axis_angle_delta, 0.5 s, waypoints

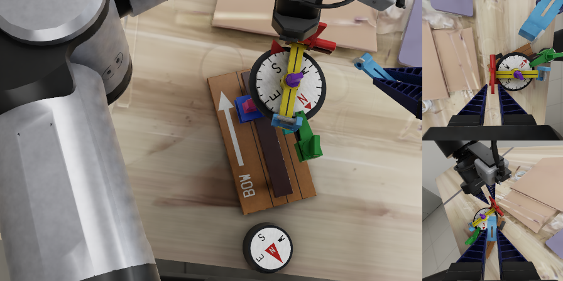R 339 -55 250, 38 71 -59, 70 -64 -31, 21. L 411 58 195, -10 -22 -97, -99 11 7, 27. Camera 126 220 847, 17 -10 -98, 9 -99 12

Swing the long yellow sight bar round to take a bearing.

right position: 0.0 0.0 0.0; gripper: 0.0
left position: -0.1 -0.2 -0.9; rotation: -0.23 -0.56 -0.80 0.5; gripper: 2.1
